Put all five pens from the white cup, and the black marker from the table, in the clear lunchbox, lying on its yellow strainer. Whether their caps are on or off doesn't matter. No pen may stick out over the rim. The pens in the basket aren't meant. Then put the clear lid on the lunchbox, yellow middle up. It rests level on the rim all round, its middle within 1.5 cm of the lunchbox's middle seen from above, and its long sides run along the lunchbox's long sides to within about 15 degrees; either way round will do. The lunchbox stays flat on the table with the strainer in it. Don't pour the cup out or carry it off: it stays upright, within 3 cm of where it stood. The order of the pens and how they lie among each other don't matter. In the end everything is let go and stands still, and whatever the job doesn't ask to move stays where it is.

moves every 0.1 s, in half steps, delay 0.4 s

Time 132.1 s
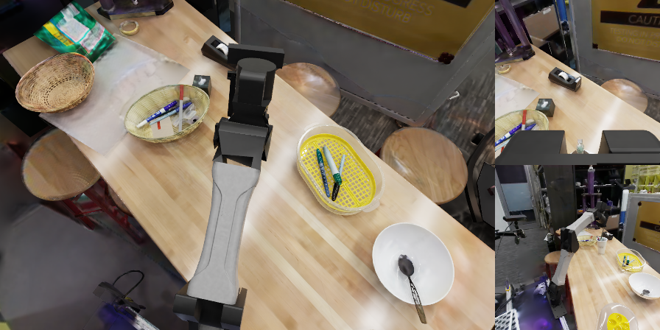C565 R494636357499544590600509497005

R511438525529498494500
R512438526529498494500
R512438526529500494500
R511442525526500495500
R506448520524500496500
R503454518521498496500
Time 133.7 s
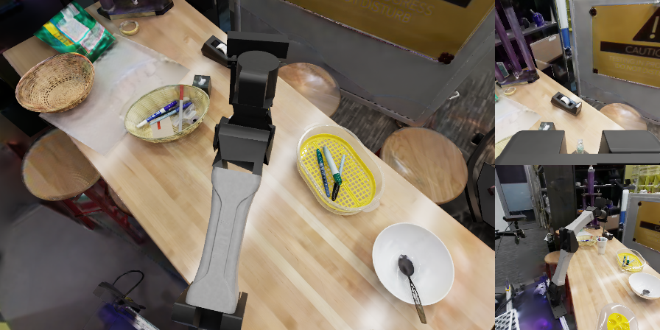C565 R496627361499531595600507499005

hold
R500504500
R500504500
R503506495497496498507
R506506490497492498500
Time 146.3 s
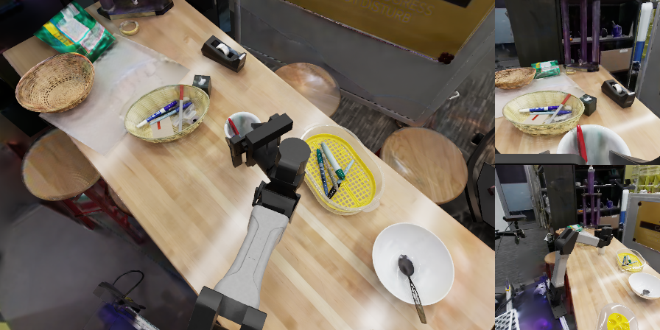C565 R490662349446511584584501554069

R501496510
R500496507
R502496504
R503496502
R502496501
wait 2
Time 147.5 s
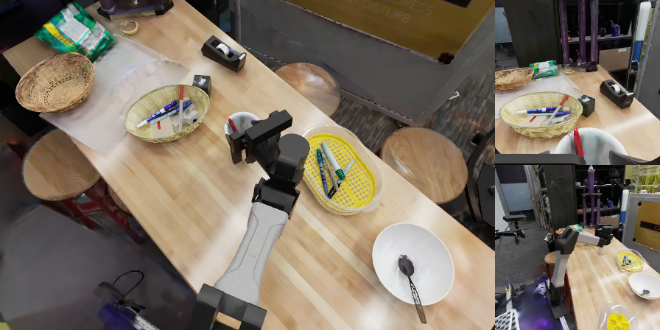C565 R490661351447512584585501553069

R500498500503500499460
R500498500503500499482
hold
hold
hold
hold
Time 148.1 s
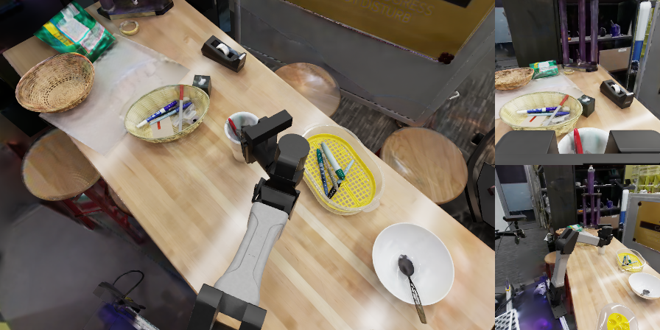C565 R491661351447511584585501553016

hold
R499504497
R499506497
R499506497
hold
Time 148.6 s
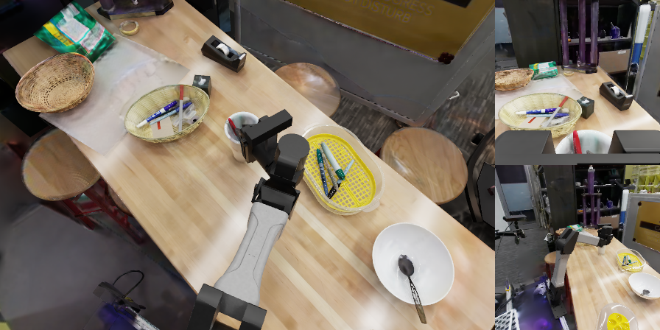C565 R491660351447510584585500553016

hold
R502498501504498493500
R505498503507498488500
R509500505511498481500
R510504506516496477500
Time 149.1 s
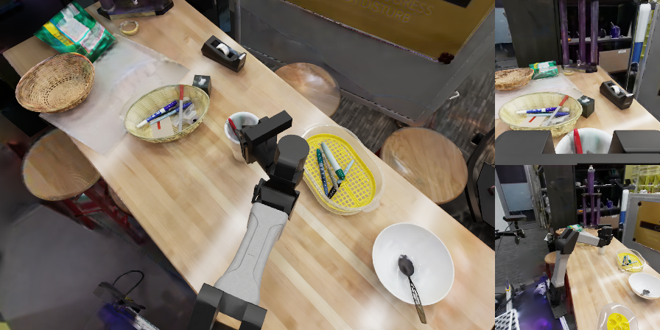C565 R490661351447511584585501553016

R509506505511498481500
R507510504508498486500
R506510501503498490500
R504510500501498494500
R504510500
R503510499
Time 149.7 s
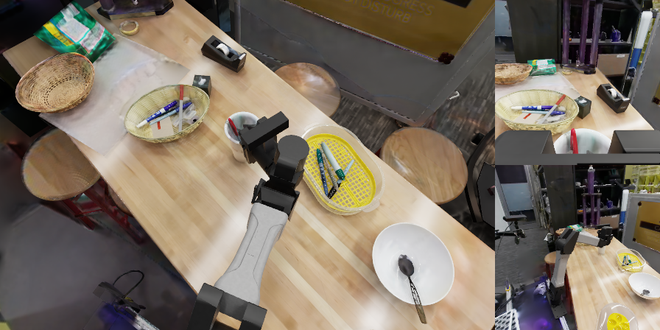C565 R491661352447510584584491554016

R503510499
R503510499
R503510499
R502510501
R500510500
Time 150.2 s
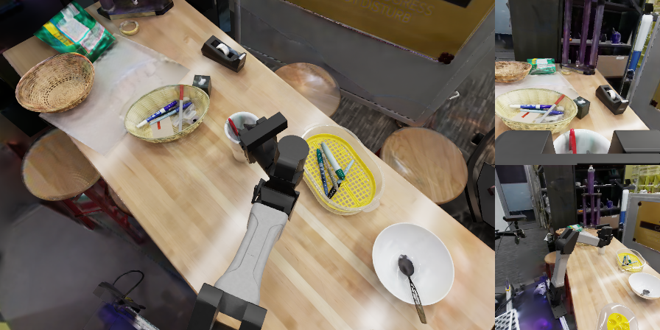C565 R492661352447510584583488554016

R500510500
R502510501
R502510501
R502508501
R502508501
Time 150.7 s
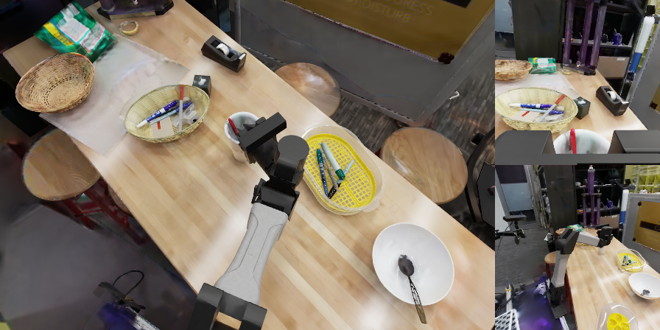C565 R491661352446510584583486555016

R503508502
R502506501
R502506501
R502506501
R503506502
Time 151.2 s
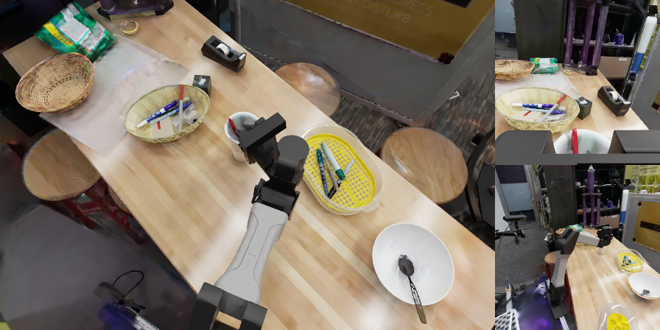C565 R491661352445510583582486555016

R503506502
R502506501
R502506501
R502506501
R503506499
R502506501
R502506501499502502495
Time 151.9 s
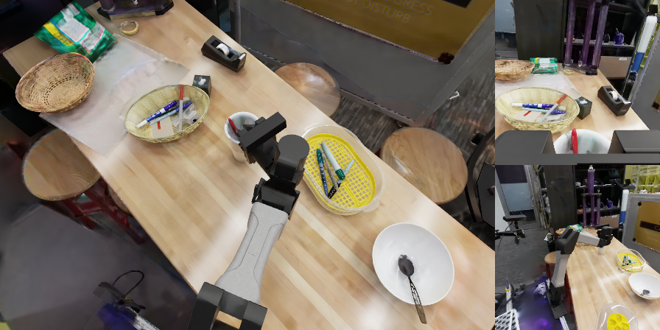C565 R491661352445510583582486556016

R502506501499502502495
R503506499499502502493
R503506499497502501495
R501506498498502499495
R503506499498502499495
R503506499498502499495
R503506499498502499495
R503506499498502499505
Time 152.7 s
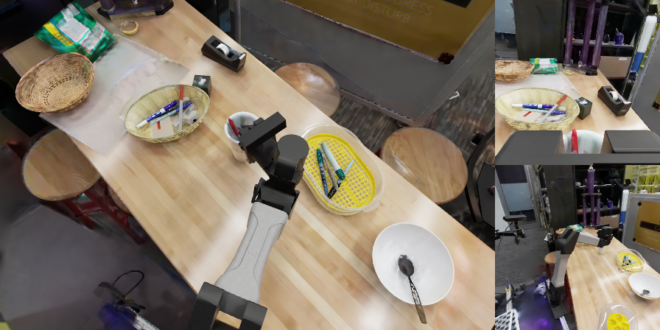C565 R491661352445510583582487555007

R503506499
R503506499
R503506499
R503506499
R503506499
R503506499
R503506499
R501492498500502500500
R502480497503502499500
R500468493
R499460490
R497444486
R495428481
R493412477
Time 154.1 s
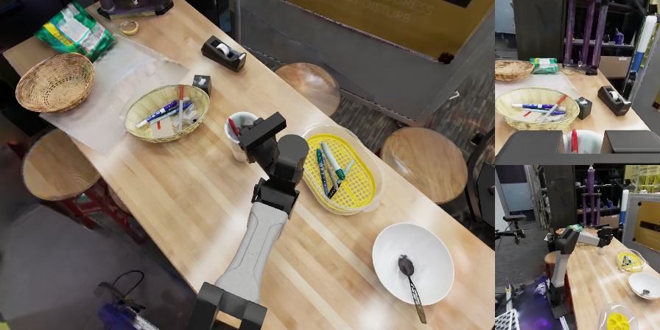C565 R491661352446510583582487555007

R490396470508498498500
R486376468512496496500
R484356469516494493500
R484338472521494492500
R485330475524494491500
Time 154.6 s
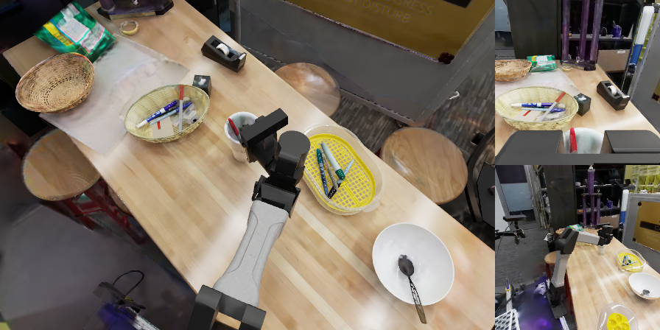C565 R492661351448516584584493553007

R482322475524494491500
R482318475524494491500
R480324476524492491500
R480342479523492493500
R483386482519492495500
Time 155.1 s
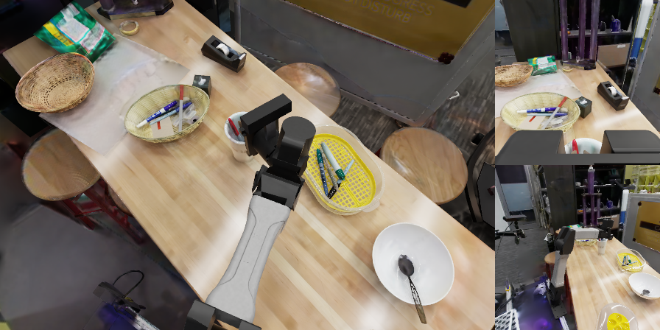C565 R492649350449519584585497553007

R486426489514492497500
R487456490511492497500
R488460493511492497500
R486448489515492495500
R485436486520492494500
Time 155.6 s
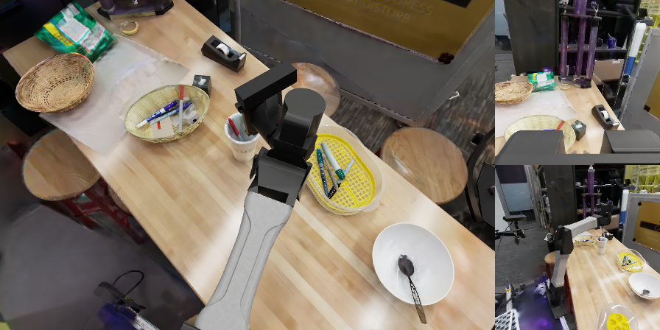C565 R491627349449514585585491552007

R487428487523492493500
R487426487526492492500
R487428487524492491500
R486436489523494493500
R488448488518494494500
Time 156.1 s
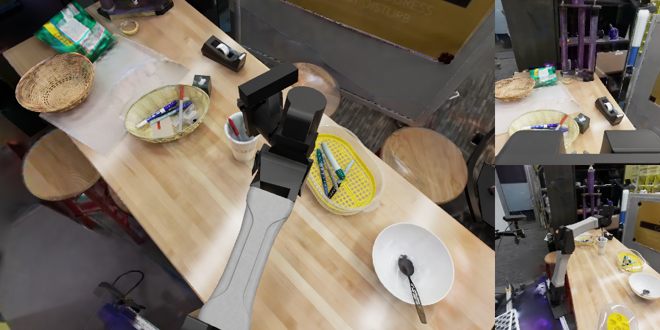C565 R492631350449518584585496552007

R491460488515496495500
R495478492507498497500
R498494499
R501510503
R504516505
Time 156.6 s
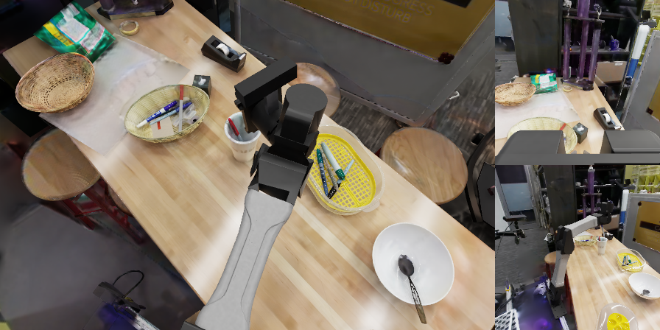C565 R490623348447512584583488554007

R504518505
R504518505
R504518505
R502516504
R502516504
R504514505
R504512505
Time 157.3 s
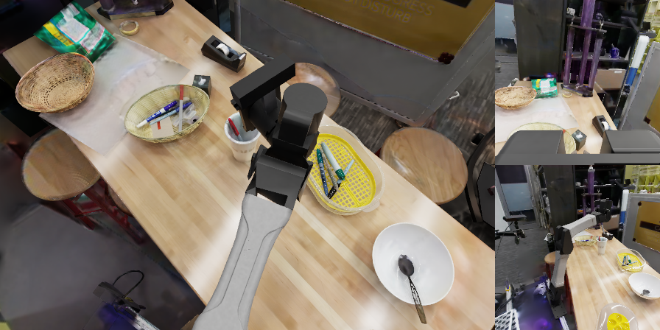C565 R490620348447510584583485554007

R504510505
R504508505
R502506504
hold
hold
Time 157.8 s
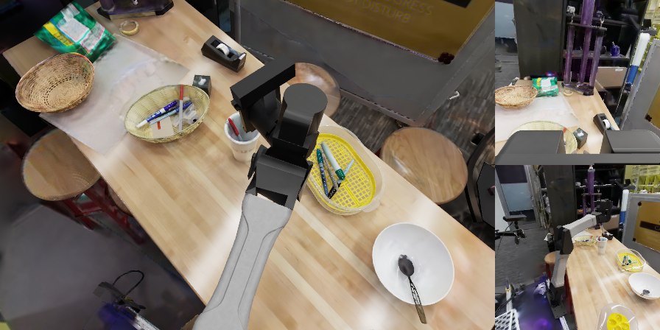C565 R490621348447511584583487555007

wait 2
R511508497495506501500
R520518494486512501500
R542522485476520502500
R560520478468528502500
R595516471466538498500
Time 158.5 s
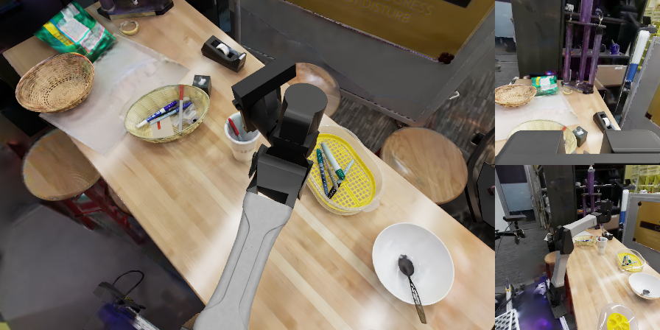C565 R490622348447512584583488554007

R616522463462546498500
R627538460463548496500
R629558457463548496500
R626578455463546499500
R625584456465544500500
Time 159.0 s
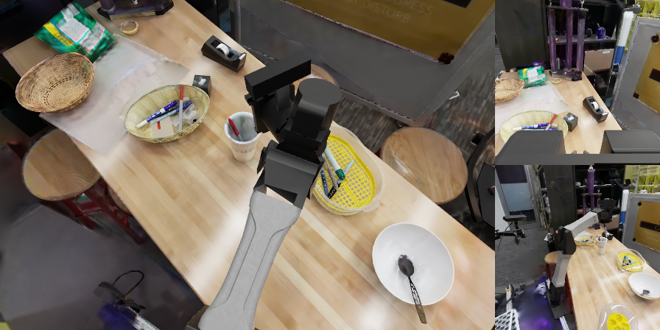C565 R502622346463524590591493540007

R622580457469544497500
R624574458472544497500
R610568469477538495500
R601564480483532494500
R567566494488520497500
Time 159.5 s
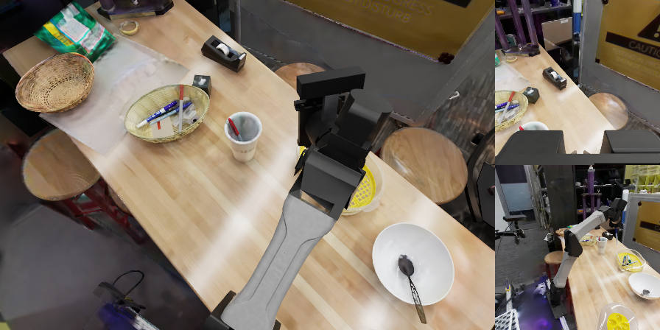C565 R528633339491542590599496512007

R539570505490510501500
R522576511492502505500
R515564514496500502500
R516560517499500502500
R517558518499502502500
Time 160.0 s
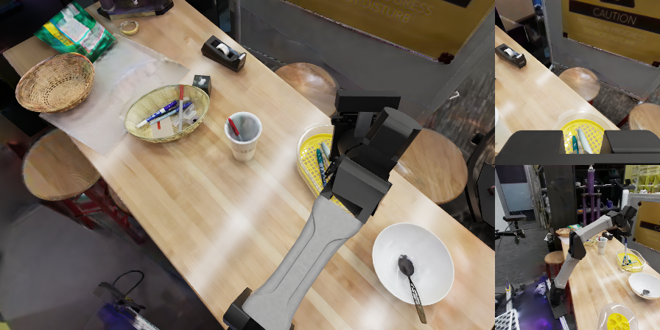C565 R544645334507553585600495494007

R515546533500504500500
R516538547500504500500
R515536560503504499500
R509530571507502500500
R501526568510500499500
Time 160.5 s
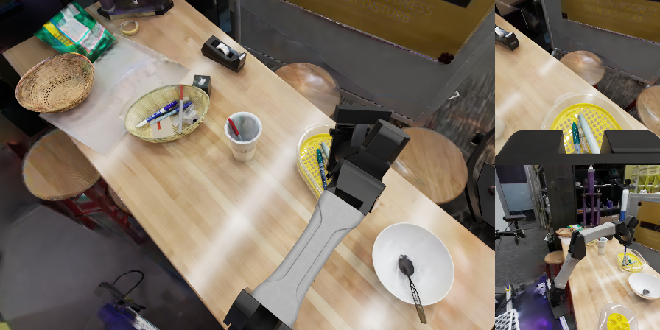C565 R546661335505560580600500494007

R500530566510500499500
R500538561507500500500
R501546557
R499548548
R497548540501502503500
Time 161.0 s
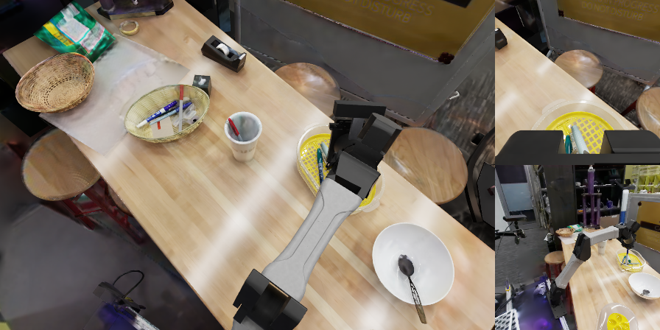C565 R549669345506559580600499493007

R495546535
R496548530498500503500
R496542526
R495536520498500503500
R495524516
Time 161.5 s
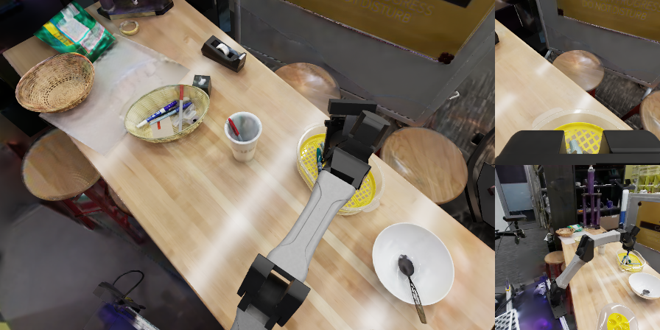C565 R549678352506560580600498493005

R493514515502500501507
R494506513
R494504513
R495506511
R494506510
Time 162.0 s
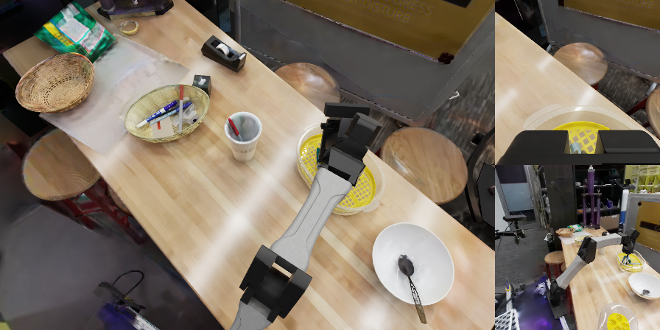C565 R549685354505562578600500494003

R494506510
R494506510
R495508509
R497508505
R499508502
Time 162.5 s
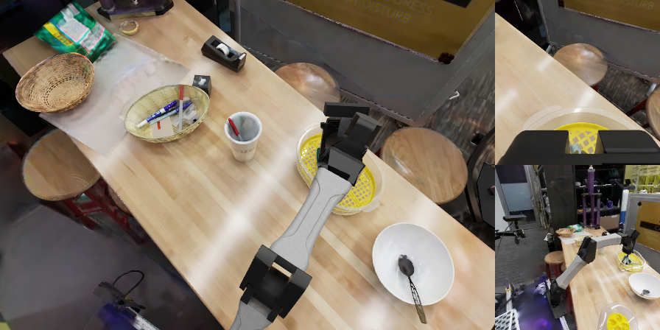C565 R549685354505562579600499494002

R500506500
R501506498
R499506497
R499506497
R501504498
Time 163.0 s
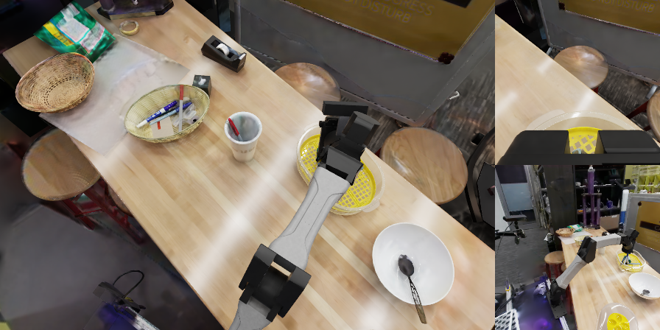C565 R548685356505561579600500494002

hold
hold
hold
R500496500
R500496500
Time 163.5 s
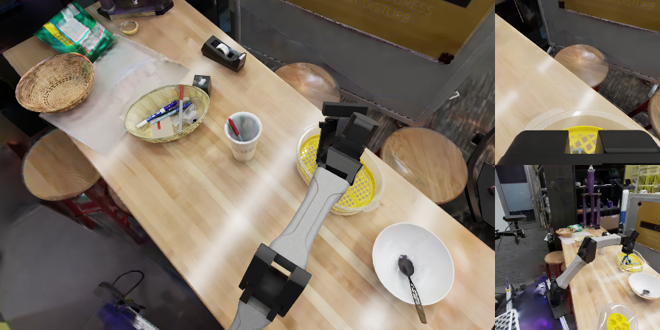C565 R548686355505561579600500494002

R500496500
R500496500
R500496500
R500496500
R500496500
R500496500
R500496500500500500523
R500496500500500500523
R500496500500500500515
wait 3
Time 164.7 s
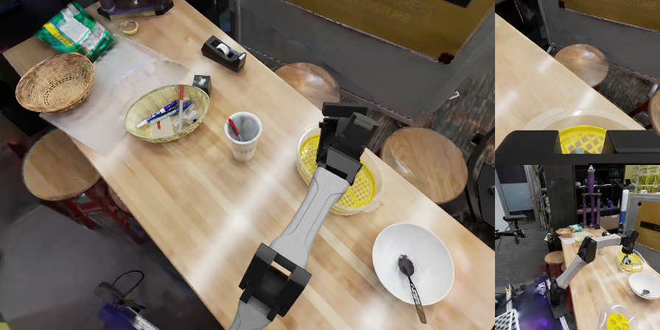C565 R548686356505561579600500494028

hold
R498494499
R498484499503500499500
R496462495507498497500
R492442493509494496500
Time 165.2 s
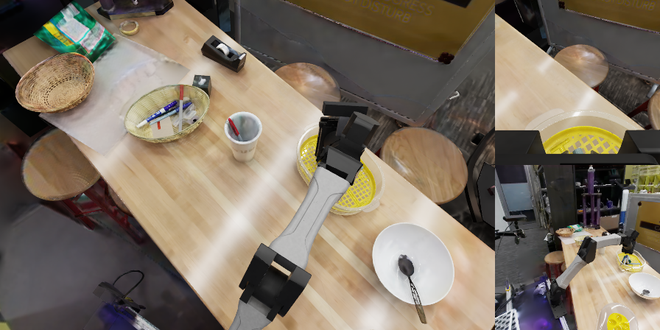C565 R548686355505561579600500494026

R476408485515486495500
R460376478520478494500
R425358466524460496500
R395352457527446498500
R372372448522436502500
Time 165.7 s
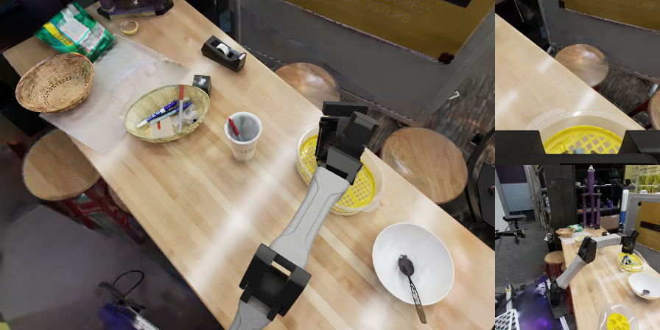C565 R548686355504562579600501494026

R361402444517432506500
R355430442511430509500
R348444438507428511500
R348440438509428512500
R352424439513430510500
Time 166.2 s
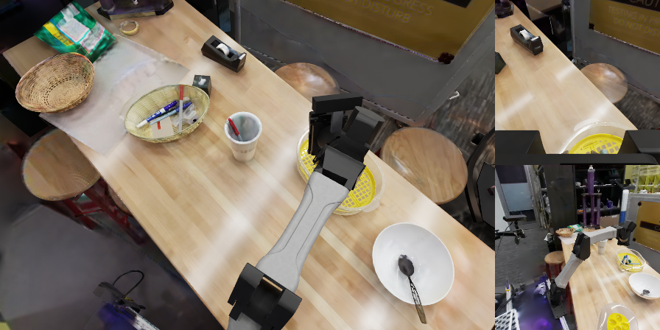C565 R533664349483551584598499520026

R373420463517440506500
R392434486520450503500
R428478510512468503500
R463522527504484505500
R487538522497492505500
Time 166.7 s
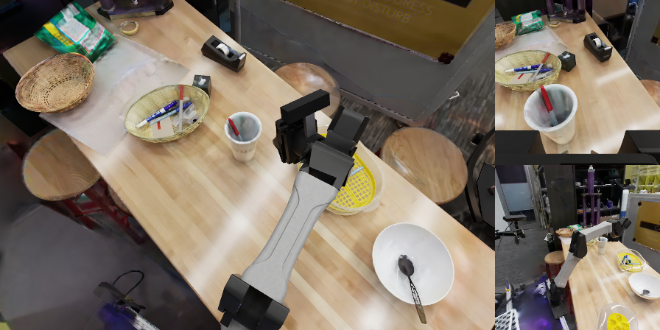C565 R509655341449547572583504556026

R495528516
R498510508
R495496504505496499500
R495492504505496499500
R493492503505496499500
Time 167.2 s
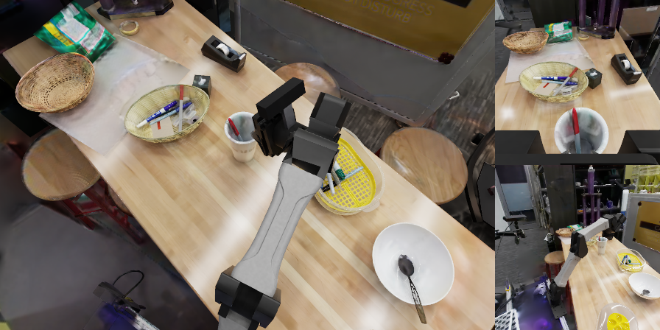C565 R501654344440544567575503566026

R493492503505496499500
R495494501
R495494501
R495494501
R496494500
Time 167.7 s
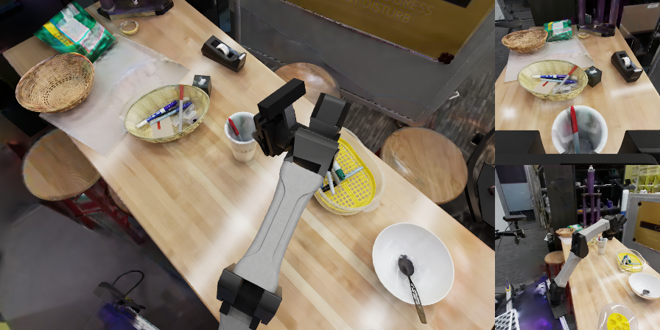C565 R501654345440544567575502566026

R497496501
R498496499
hold
hold
R501492498
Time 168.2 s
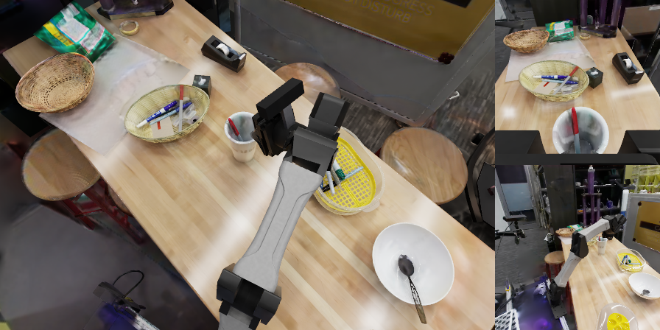C565 R500654345439543566574501567026

R501490498
R499490497
R499490506503504499500
R498490515504506498500
R488496528504506498500
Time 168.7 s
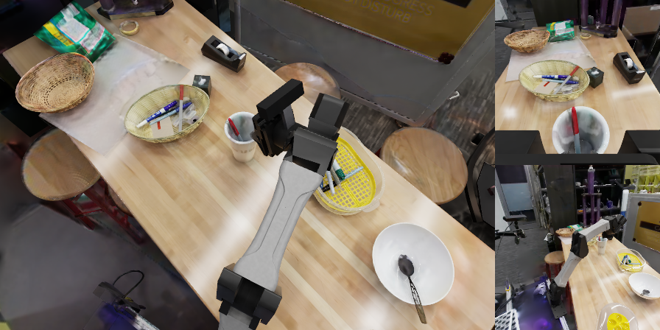C565 R500655345438543566574502568026

R478500536504506498500
R472506539504506498500
R471510541504506498500
R478512536502506497500
R486514531503508495500
R492526528502508497500
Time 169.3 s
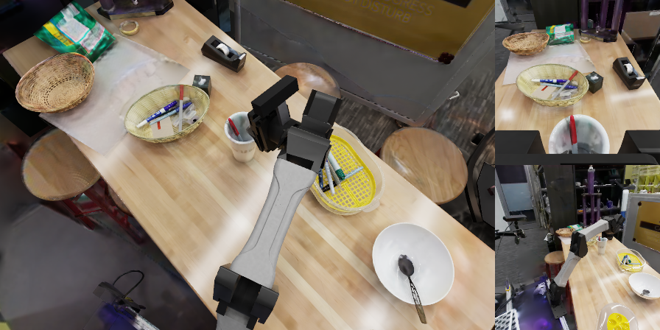C565 R496656350438541567573500568026

R496544526497510498500
R496542526496508500500
R494534525497508498500
R494522522498506499500
R495522520497506498500
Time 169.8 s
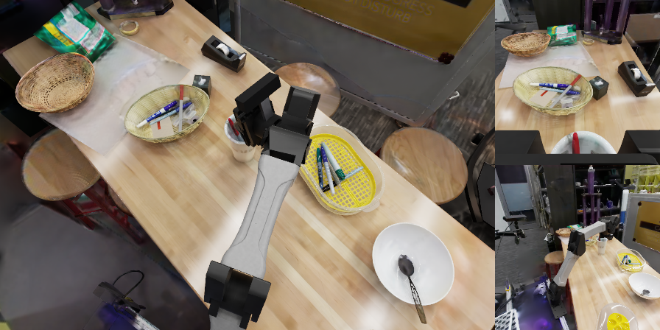C565 R490660354437540566572499569026

R496522514494506499500
R499528509493506500500
R503528507491506499500
R505528508490506501500
R504526505490506501500
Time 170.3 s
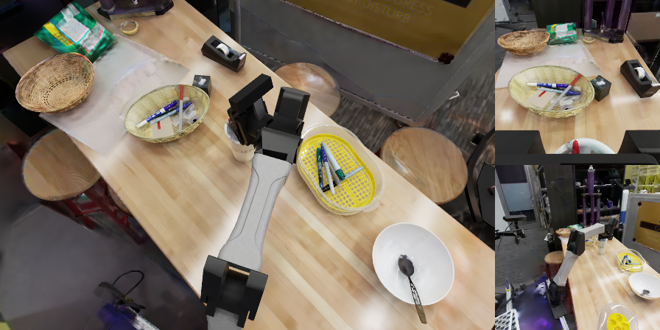C565 R487663357437540567572498569026

R504526505490506501500
R504526505490506501500
R504526505490506501500
R502524504493504500500
R502524504493502500500
R501522503
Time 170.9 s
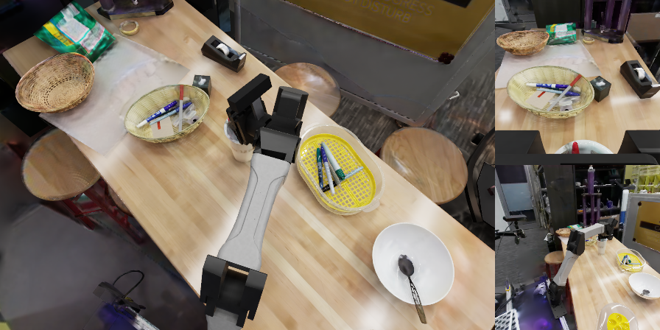C565 R487664358438540567573498569026

R501516503
R500506500
hold
hold
hold
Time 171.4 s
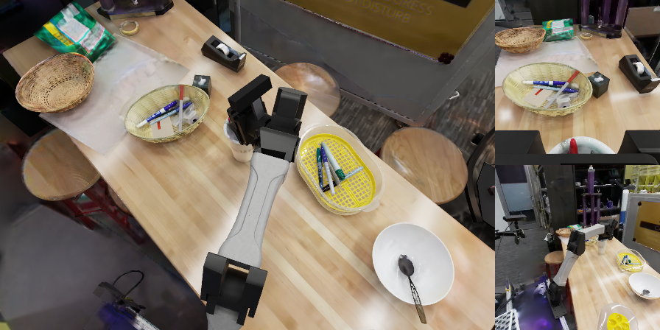C565 R487667359439542567574500567025

R498500499500500500495
R498498499502500501495
R498498499502500501489
R500498500502500501491
R500498500502500501492
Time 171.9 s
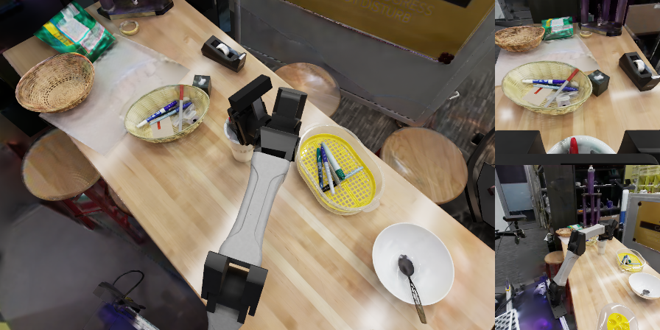C565 R487667358439543567574501567022

R501498498502500501495
R501498498502500501495
R501498498500500500495
R502498497500500500505
R502498497
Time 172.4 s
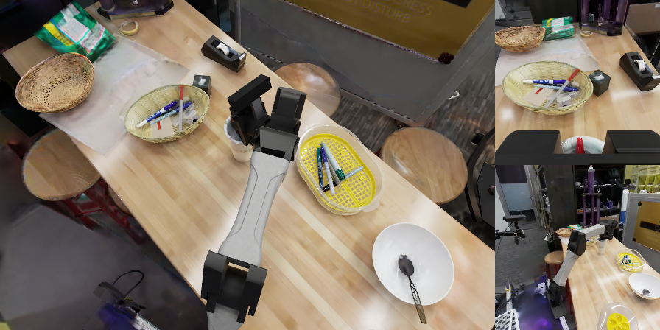C565 R487667358439543566574501567009

R502498497
R502498497
R502498497
R502498497
R502498497
